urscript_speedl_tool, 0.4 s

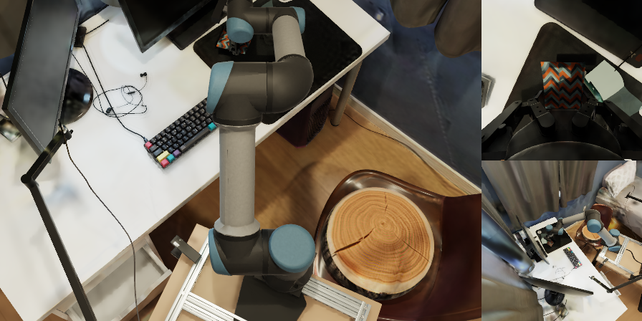R -3 1544 1078, 0 100 0, 32 0 95, 78. Camera 1603, 0 92 39, 100 0 0

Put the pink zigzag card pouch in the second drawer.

speedl(in_tool([0.007, -0.013, -0.003, 0.03, 0.03, 0.02]), a=5)
rq_move(76)
